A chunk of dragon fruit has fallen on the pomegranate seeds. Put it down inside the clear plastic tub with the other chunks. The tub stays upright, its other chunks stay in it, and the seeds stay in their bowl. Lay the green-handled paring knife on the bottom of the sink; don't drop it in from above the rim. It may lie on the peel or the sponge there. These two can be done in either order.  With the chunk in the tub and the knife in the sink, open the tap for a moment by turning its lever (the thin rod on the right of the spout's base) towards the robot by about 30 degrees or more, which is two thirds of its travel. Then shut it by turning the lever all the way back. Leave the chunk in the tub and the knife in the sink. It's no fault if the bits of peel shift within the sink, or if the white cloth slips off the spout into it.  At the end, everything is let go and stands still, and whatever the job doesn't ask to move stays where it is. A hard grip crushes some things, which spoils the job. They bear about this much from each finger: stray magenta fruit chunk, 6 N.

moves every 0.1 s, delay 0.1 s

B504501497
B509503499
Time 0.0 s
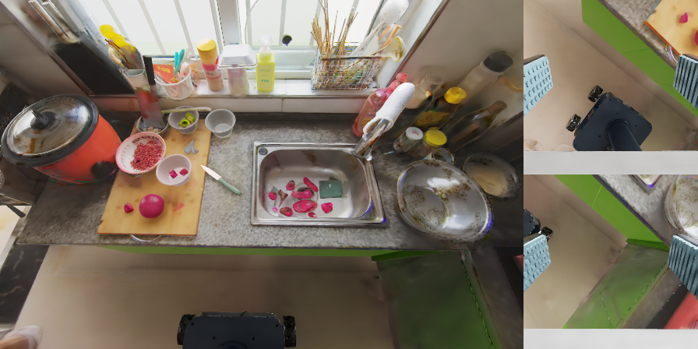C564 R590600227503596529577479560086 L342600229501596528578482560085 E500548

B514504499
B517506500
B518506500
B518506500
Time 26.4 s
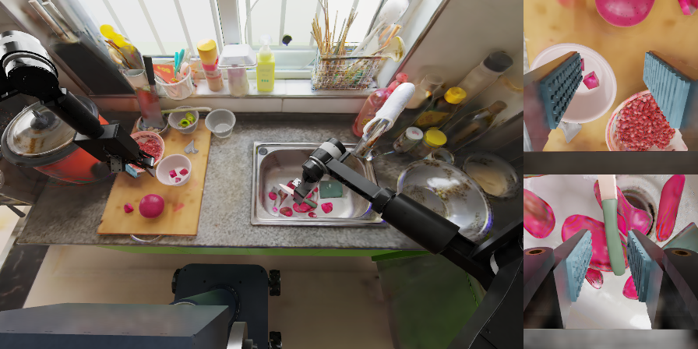C564 R541705321510598516572482567029 L407650318500600500400500490048 E500548

R501455488501516505500
R505457486501516505500
R511462485500516505500
R515467484498515505500
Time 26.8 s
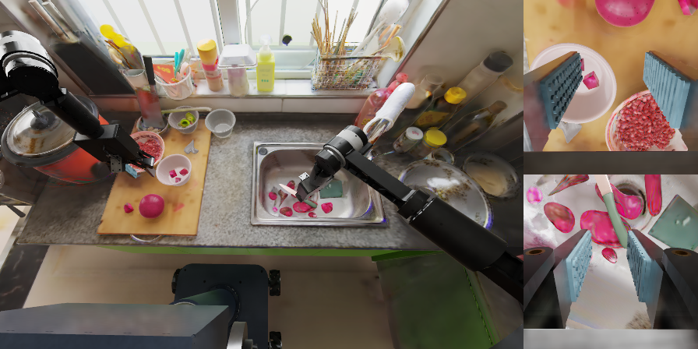C564 R542687314506599515587488548029 L407650318500600500400500490048 E500548

R520469482497515505500
R523472481497515506500
R526475481497516506500
R528477480496516506500
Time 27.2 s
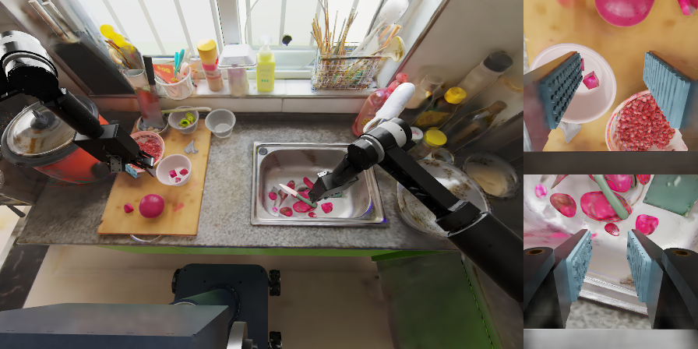C564 R551675306500600509596497527029 L407650318500600500400500490048 E500548

R528478480496515506500
R528477479496516506500
R528477479496516506500
R528477479496515506500
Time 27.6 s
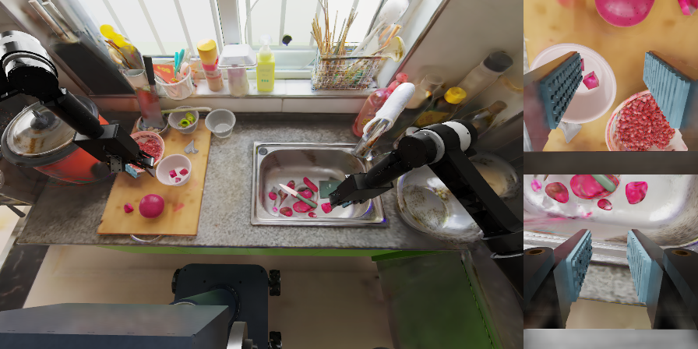C564 R563665297493600504600507504029 L407650318500600500400500490048 E500548

R523482483497512505500
R518486487498510504500
R510492494499506502500
R503498499
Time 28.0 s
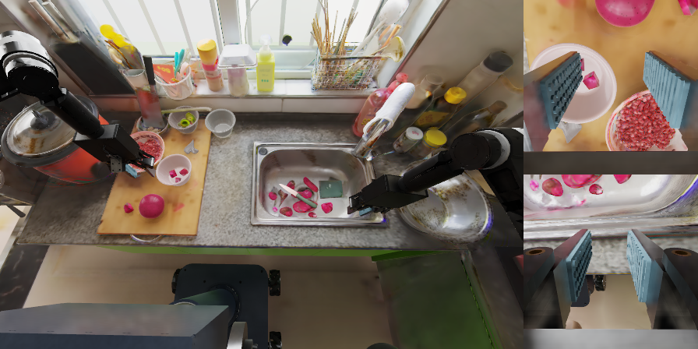C564 R570660292488599502599512490029 L407650318500600500400500491048 E500548

hold
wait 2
R503500504500502500500
R510499517501510501500
R519497533502520502500
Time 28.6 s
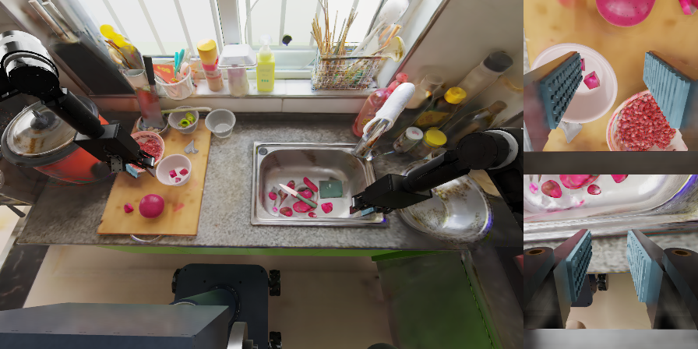C564 R572659294487599503598513483029 L407650318500600500400500491048 E500548

R528495546504528503500
R536494555505533504500
R543493560505537505500
R546492560505538506500
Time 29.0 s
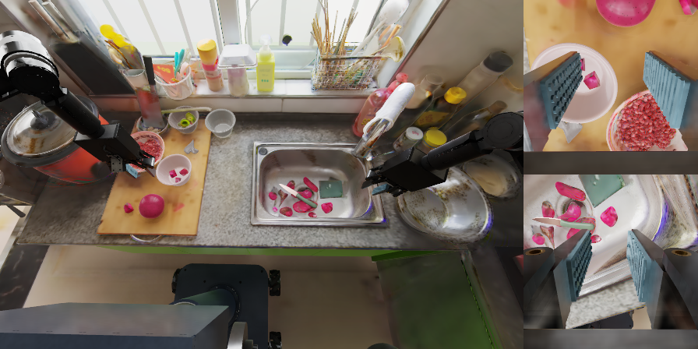C564 R588656316486598516576521439029 L407650318500600500400500491048 E500548

R546491556505537506500
R545491550505535506500
R540492542504529506500
R531494531503522505500
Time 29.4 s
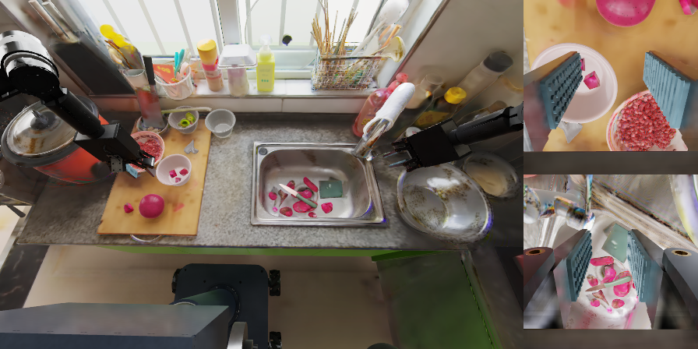C564 R605653335489595528539530413029 L407650318500600500400500491048 E500548

R518497518502513502500
R506499506501504500500
hold
hold
